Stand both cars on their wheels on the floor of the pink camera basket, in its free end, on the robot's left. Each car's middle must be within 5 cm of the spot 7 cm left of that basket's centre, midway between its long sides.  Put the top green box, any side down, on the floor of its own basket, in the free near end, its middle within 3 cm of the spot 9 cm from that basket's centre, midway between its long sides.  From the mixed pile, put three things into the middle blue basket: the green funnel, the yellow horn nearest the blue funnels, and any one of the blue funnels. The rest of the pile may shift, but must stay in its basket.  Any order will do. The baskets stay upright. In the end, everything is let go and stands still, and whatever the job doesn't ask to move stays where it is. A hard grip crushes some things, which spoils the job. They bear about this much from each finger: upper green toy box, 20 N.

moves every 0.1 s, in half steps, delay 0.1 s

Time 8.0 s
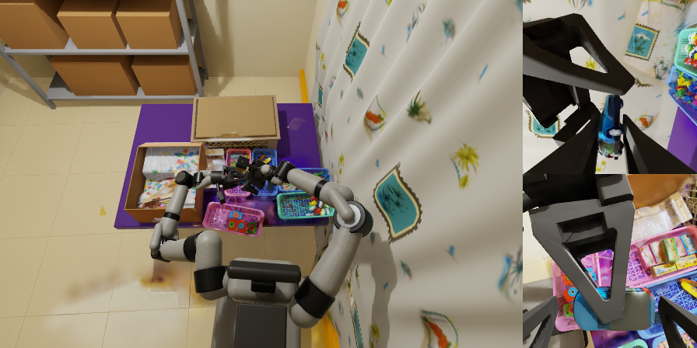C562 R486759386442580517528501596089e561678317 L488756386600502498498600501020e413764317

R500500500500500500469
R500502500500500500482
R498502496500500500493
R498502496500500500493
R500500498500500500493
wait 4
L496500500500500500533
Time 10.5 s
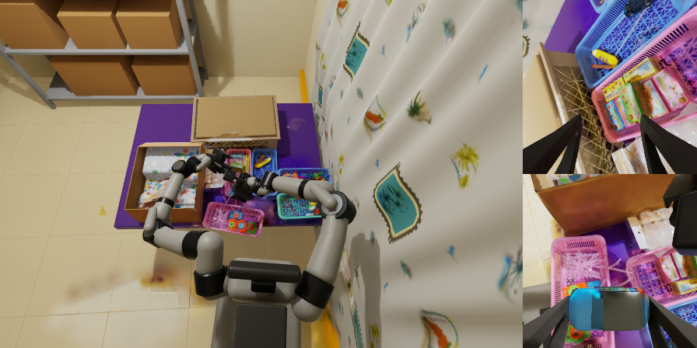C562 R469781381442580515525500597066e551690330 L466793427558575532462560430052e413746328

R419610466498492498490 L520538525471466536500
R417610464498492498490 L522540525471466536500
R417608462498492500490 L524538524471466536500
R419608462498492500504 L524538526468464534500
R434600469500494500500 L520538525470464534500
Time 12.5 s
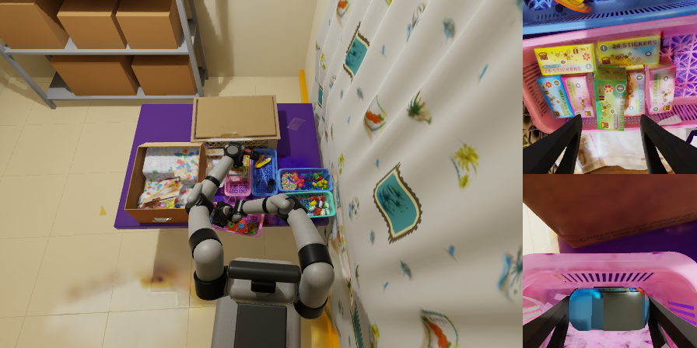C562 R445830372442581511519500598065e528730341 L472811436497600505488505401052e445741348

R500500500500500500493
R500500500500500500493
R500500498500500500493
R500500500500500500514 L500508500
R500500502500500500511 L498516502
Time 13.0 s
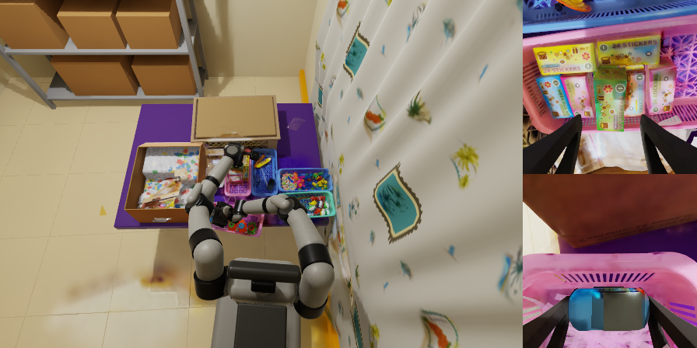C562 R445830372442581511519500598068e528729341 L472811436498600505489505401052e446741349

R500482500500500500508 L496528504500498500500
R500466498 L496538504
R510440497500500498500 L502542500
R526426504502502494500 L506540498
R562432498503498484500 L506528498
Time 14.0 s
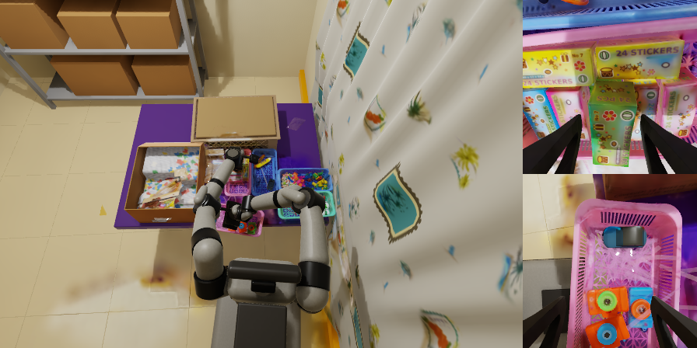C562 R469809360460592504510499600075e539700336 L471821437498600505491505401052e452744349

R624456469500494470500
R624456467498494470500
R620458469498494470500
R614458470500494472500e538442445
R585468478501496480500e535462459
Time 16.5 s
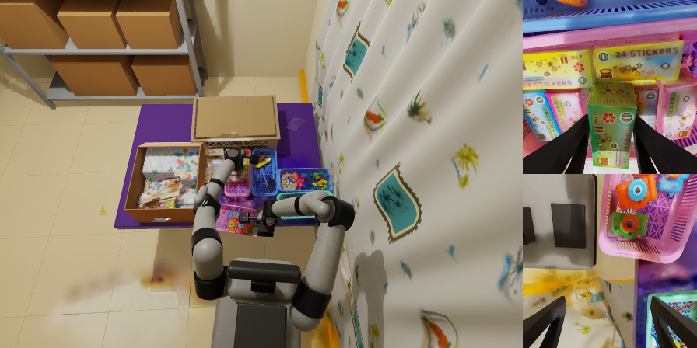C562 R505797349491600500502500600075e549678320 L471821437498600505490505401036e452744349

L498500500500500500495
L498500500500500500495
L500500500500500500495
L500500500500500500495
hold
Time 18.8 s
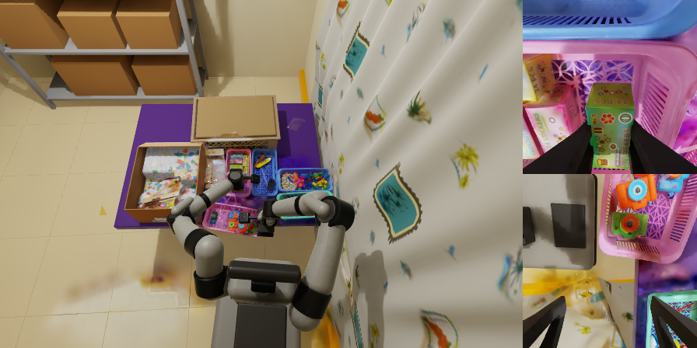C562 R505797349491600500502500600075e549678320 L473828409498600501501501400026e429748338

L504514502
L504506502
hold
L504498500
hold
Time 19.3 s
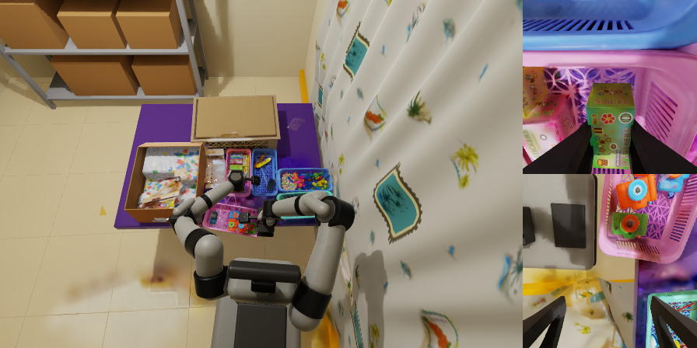C562 R505797349491600500502500600075e549678320 L473830409498600501501501400026e430750338

hold
L502498500500500500517
L500500500500500500517
L500500500500500500511
hold
hold
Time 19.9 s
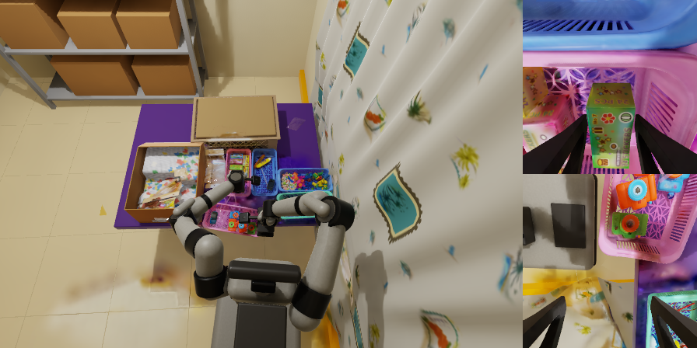C562 R505797349491600500502500600075e549678320 L473830409498600501501501400042e430749338

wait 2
L500486500
L500472500
L500446500500502500500
L502420504500504502500
L512432503502520504500
L524452504504534504500
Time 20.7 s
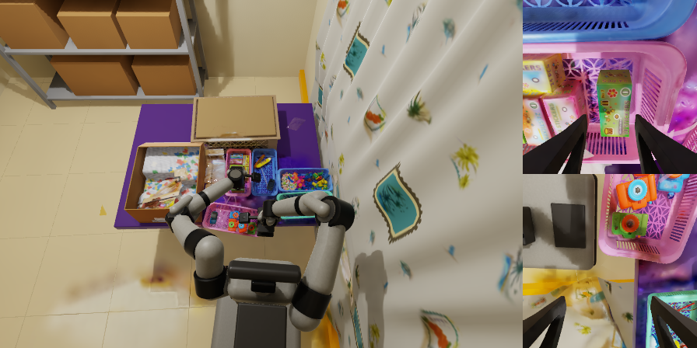C562 R505797349491600500502500600075e549678320 L474817411497600504495504400042e428745339

L538484499502552504500
L542500501504562506500
L544504503507564508500
L547504507507564508500
L549502509506564506500
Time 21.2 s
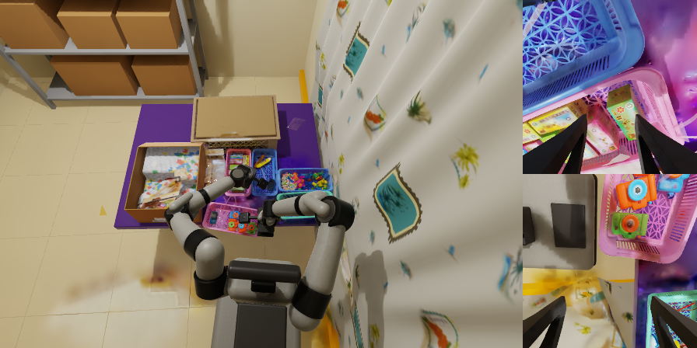C562 R505797349491600500502500600075e549678320 L486817410496600509445505417042e429741340

L551500508506564506500
L551502508506564506500
L551502508506564506500
L551502506508564505500
L553502506508566505500
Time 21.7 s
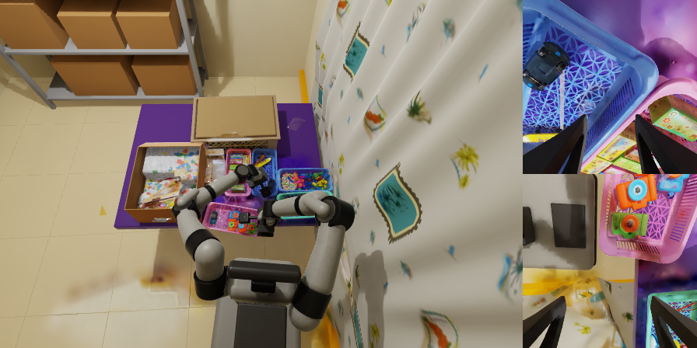C562 R505797349491600500502500600075e549678320 L498818412499599516408506461042e437740344

L555502506506566506500
L555500508506564506500
L555498508506562506500e559504518
L555496508506560506500e563504516
L544500503504546502500
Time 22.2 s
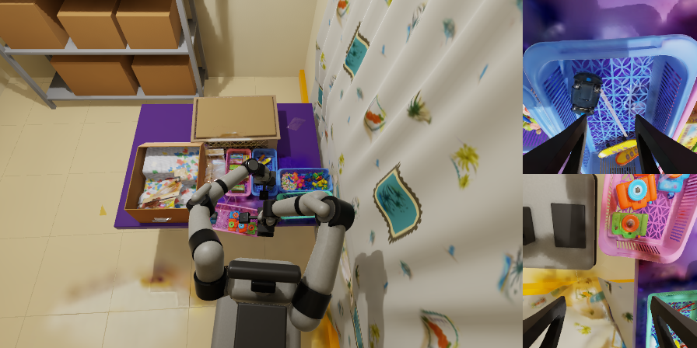C562 R505797349491600500502500600075e549678320 L510818415505597522401501517042e448739348

L532506496500530502500
L514500499500514502500
hold
L500496502
hold
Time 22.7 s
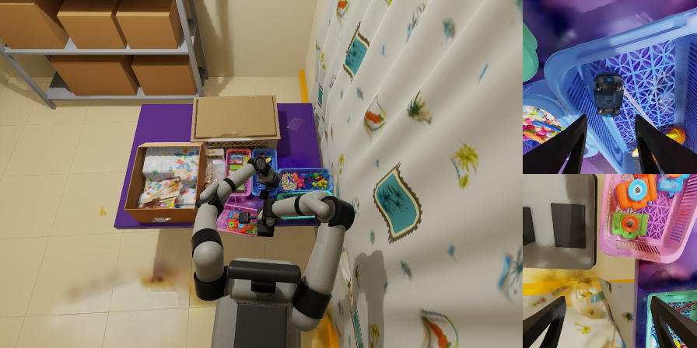C562 R505797349491600500502500600075e549678320 L514819413506597521405500530042e455740349

hold
hold
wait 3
L498508500500498494500
L496516498497498488500
L492530497495496486500
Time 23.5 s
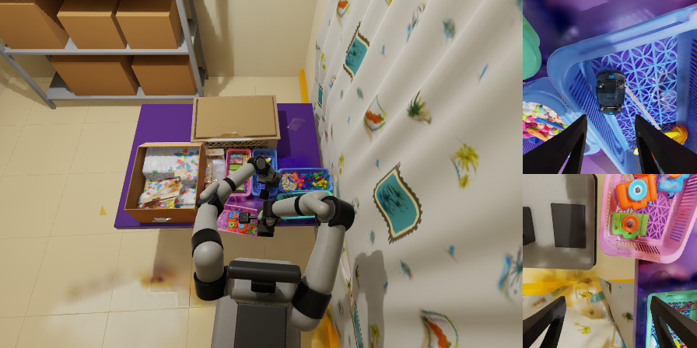C562 R505797349491600500502500600075e549678320 L514820414510597521405503530042e454740349

L490544495495494486500
L498536496497496490500
L496528500
L498514502
L506506500
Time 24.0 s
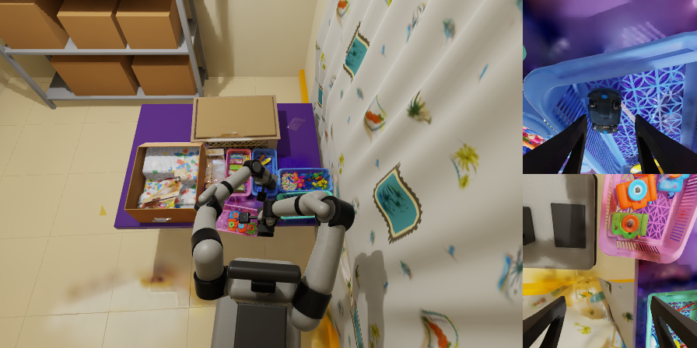C562 R505797349491600500502500600075e549678320 L512826414515597519405509529042e453744349

L506504498
L504504500
L502504500
L502504498
hold
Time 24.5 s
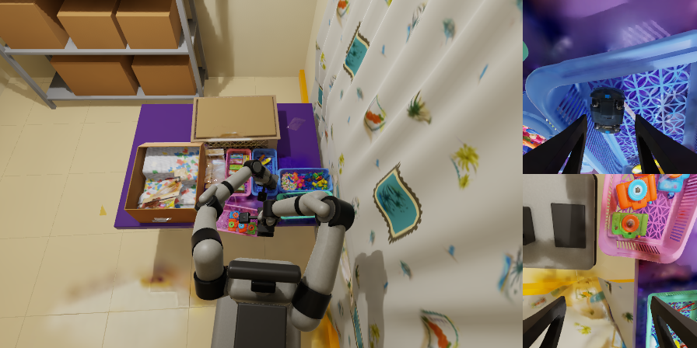C562 R505797349491600500502500600075e549678320 L513826414516597519405510528042e454744349

hold
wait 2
L498504502
L500506502
L504514502
L506518502
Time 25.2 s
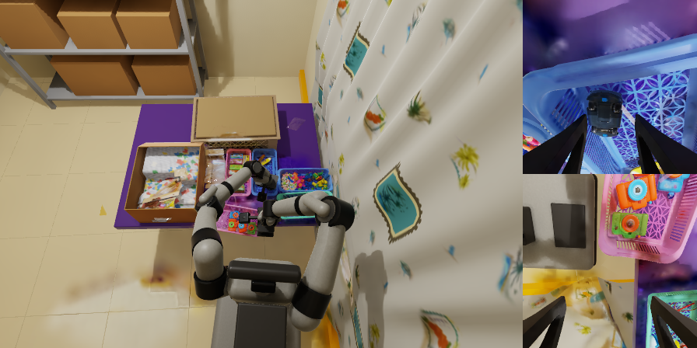C562 R505797349491600500502500600075e549678320 L513827414515597520404509528042e454745348

L508520501
L508518501
L504514502
L506508502
L506502502
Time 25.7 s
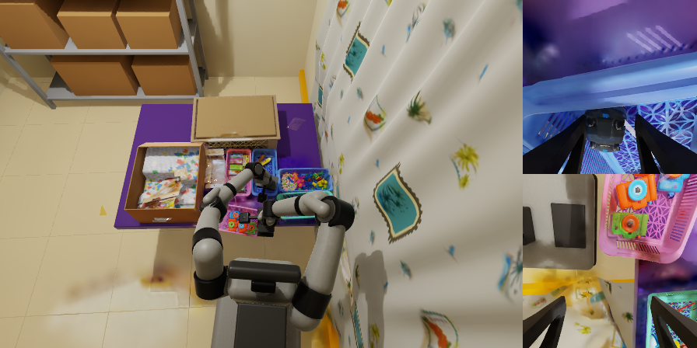C562 R505797349491600500502500600075e549678320 L513831415515597519404510528042e457746349

L504500500
hold
hold
R500500500500500500515 L502500498498500500482
R500500500500500500515 L502500500498500500482
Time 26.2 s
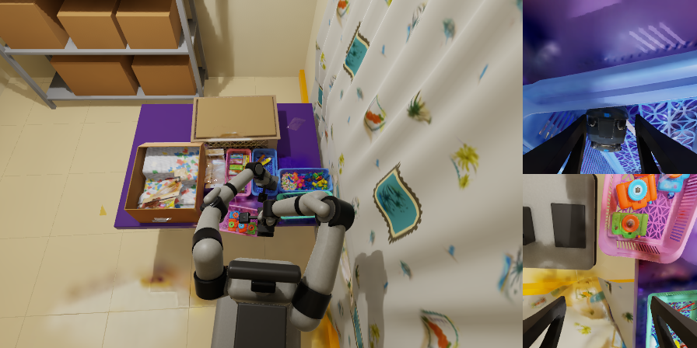C562 R505797349491600500502500600081e549678320 L514831415516597519404510528035e458746349

R500500500500500500509 L502500500500500500490
L500500500500500500494
L498500498500500502494
L498500500500500502494
L498486498500500500504
L496472496
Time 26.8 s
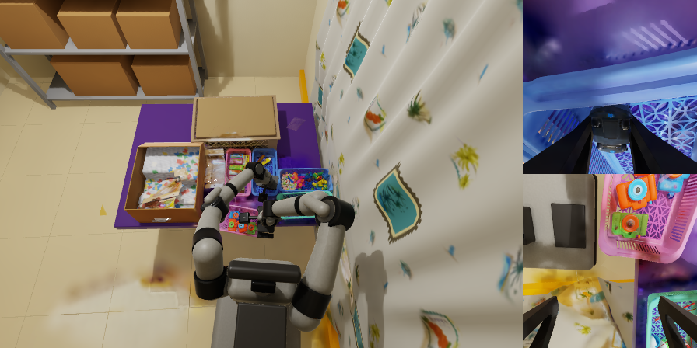C562 R505797349491600500502500600089e549678320 L514831414516597519404511527031e456745349

L490442497500500500500
L486416501500498498500
Re516508505 L472404498497492484500
Re519510507 L457410493490486471500
R498502500 L431422491483476461500
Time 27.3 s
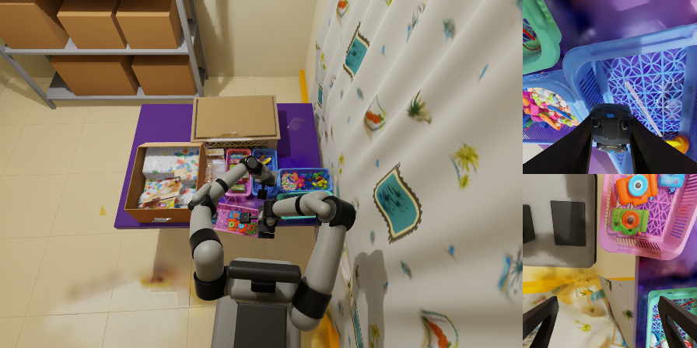C562 R506797349492600500503501600089e551678320 L512813411528595514406524524031e443740346

R496498502500500504500 L423426493480470451500
R481480521493504517500 L423424491480470447500e398496451
R471462540488508527500 L429430485478472447500e412500448
R455438571483516543500 L432434479476472446500
R448428586478520552500 L432432477476472446500
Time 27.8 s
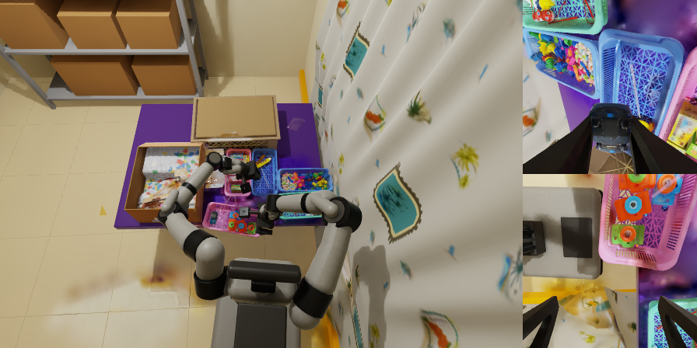C562 R500791354475596491506510599089e556680320 L495793409565575510426566492031e421736336

R446422592476522556500 L432428479476472446500
R448424588474522556500 L431424483478472447500
R448426584472522556500 L433426483478474447500
R448426586472522554500 L434426481478474445500
R448426584472522554500 L435426483476474446500
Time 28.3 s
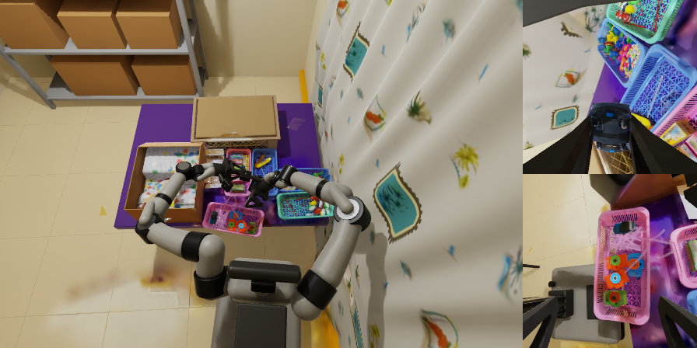C562 R485770376431570481512537592089e564688325 L479774405591538519471588463031e408732324

R448426586472520556500 L436426480476474446500
R444430582472518556500 L436426480478474445500
R444432580472518556500 L436424480478474445500
R443444568473516548500 L437426482478474447500
R444456556477514540500 L439428482478474449500e479466453
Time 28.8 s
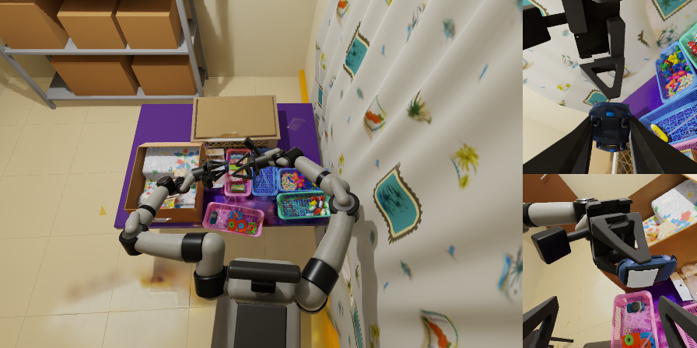C562 R471749398404525486503559580089e562701334 L463755401593497538525580445031e401725314

R442484526484508523500 L455446485485482463500
R440502504491502511500 L469468488490488475500
R442512496 L486484495495494486500
R446510498 L498494496
R462510499 L502498498
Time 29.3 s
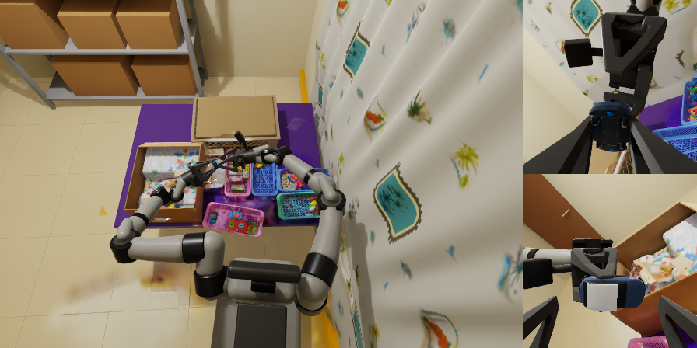C562 R457747400402513486498565576089e555707339 L456747399586483548546568443031e398720308

R474510500 L502498498
R490506505 L502498498
R501502508 L502498498
R505502508
R505502508
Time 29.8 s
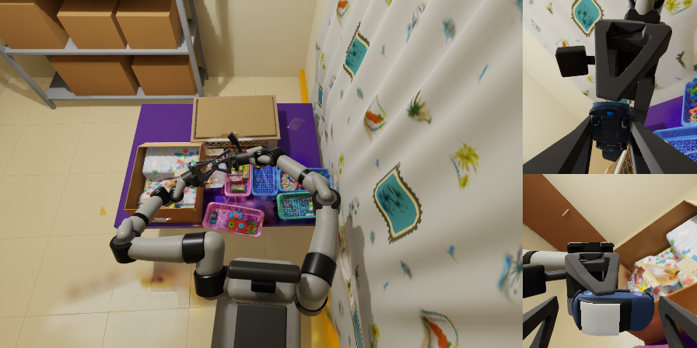C562 R453748399402513486498565576089e553709340 L456747399586482548546568443031e398720308

R505502508
R505502508
R504504506
R504504504
hold
hold
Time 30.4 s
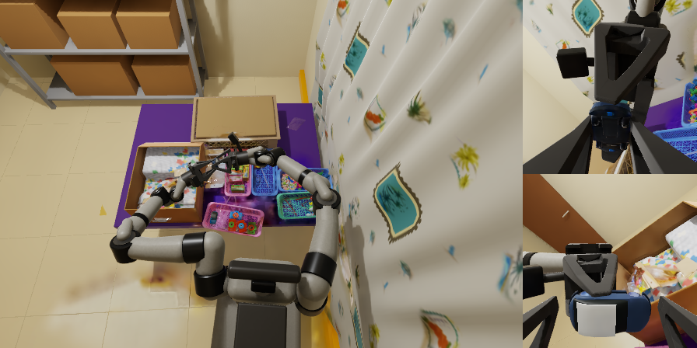C562 R453748399402513486498566575089e553709341 L456747399586482548546568443031e398720308

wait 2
R500500500500500500469
R500500500500500500469
R500500500500500500481
R500500500500500500493
R500500498500500500493
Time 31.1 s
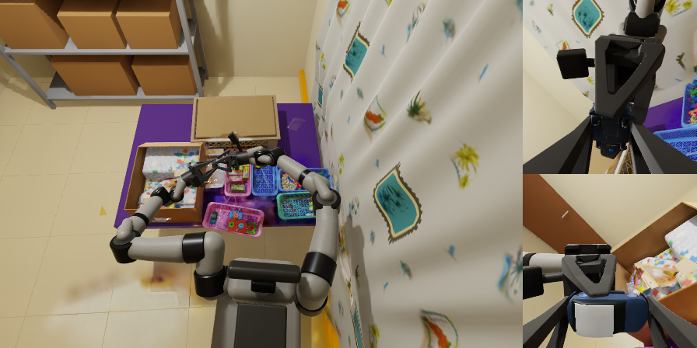C562 R453748399402513487498566575066e553709341 L456746399586482547546568443030e398720308

R500500498500500500493
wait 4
L500500498500500500523
L498500498500500500522
L483502491500500502516
L469502484500500504500
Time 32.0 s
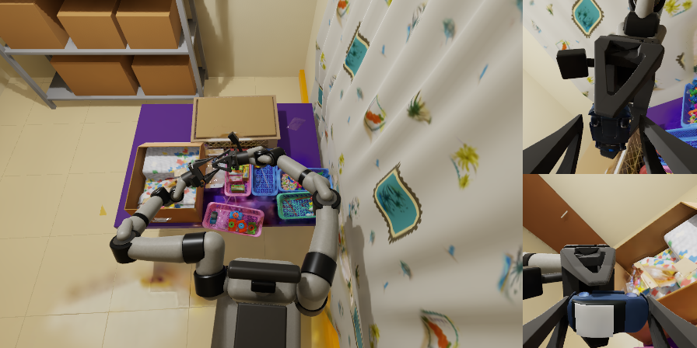C562 R453748400402513487499566575066e553709340 L456746398586482547546568443051e398719307

R499514492504498494490 L456492477501500510500
R499530486507496485490 L452484475499500516500
R500568468516494469490 L461478483501498518500
R501596454523490454490 L477470492503498516500
R498608444524488448490 L492480497503500510500
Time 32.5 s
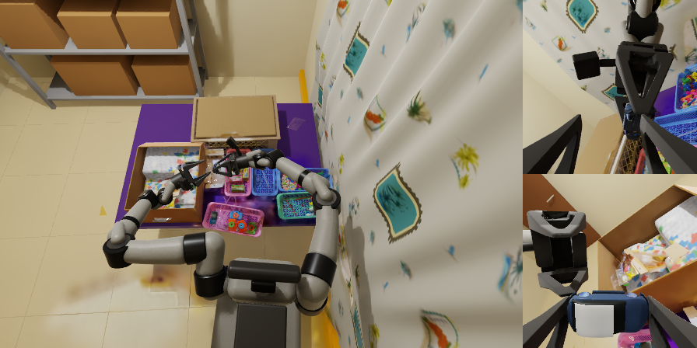C562 R454761394407533486509558581066e551707340 L447743394587491548539572443052e398713303

R498608448528488448490 L500492498
R490610439526484448490
R489614437526484446490
R494614438526486446490
R495616434526486444490
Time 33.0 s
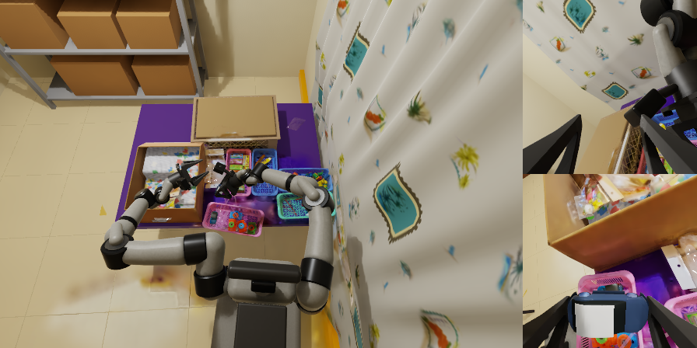C562 R455790382434574493522529593066e542705339 L447743393588492548538573443052e398710302

R495616436526486444490
R493614436524484446490
R492604450519488459490
R495600464514492471490
R497584480505496486490
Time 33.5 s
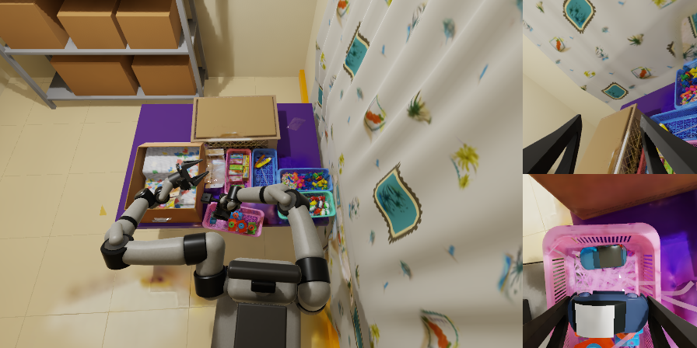C562 R455817370468595505520502598066e526712339 L447742393588492547537573443052e398710302

R497568490500498494490
R496550498
R496540494
R493526492
R494516496
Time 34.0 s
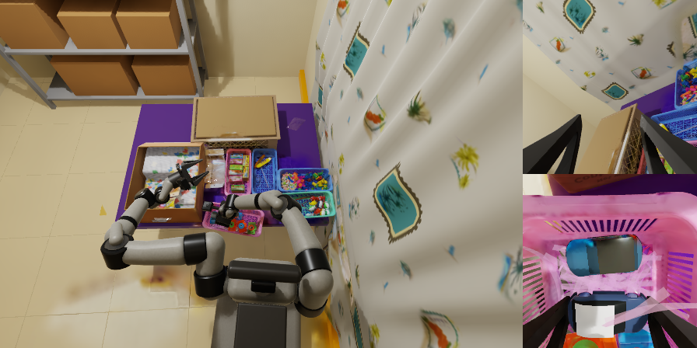C562 R456830369471596504520502598066e522721340 L447742393588492547537573443052e398710302

R494506500
R494502500
R496500498
R496500500
hold
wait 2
